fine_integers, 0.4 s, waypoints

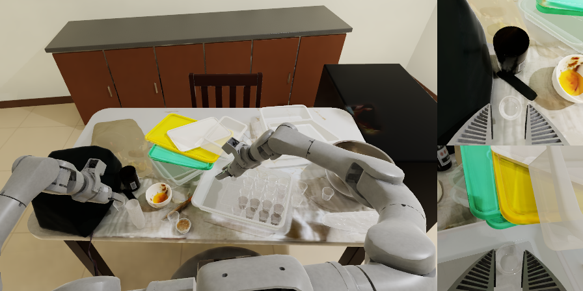R 646 -19 47, 39 45 -80, 77 -64 1, 41. L 543 399 77, 43 -11 -90, -26 -97 0, 54. Camera -112 41 914, 73 -5 -68, -9 -100 -3
64628,-1866,4696,-24991,-11733,-8305,4141,54337,39860,7694,29814,-3898,6952,5410

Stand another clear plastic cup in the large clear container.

62401,-4076,9509,-25009,-11703,-8128,4836,54346,39865,7698,29818,-3898,6955,5326
